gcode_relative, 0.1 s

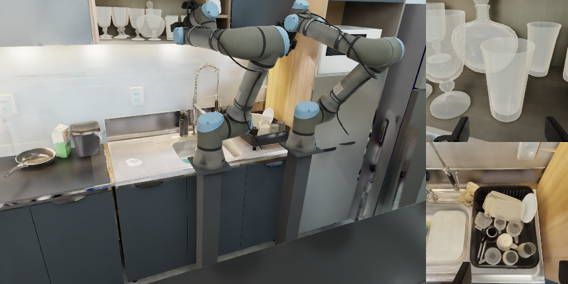R 373 -317 600, 46 0 -89, 2 -100 1, 88. L 519 244 735, 91 24 -34, 25 -97 0, 79. Camera -1167 737 888, 84 -35 -42, -38 -93 3

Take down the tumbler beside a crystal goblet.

T2 G91 G1 X7.6 Y1.1 Z0.3 A0.0 B0.0 C0.0 S80.2
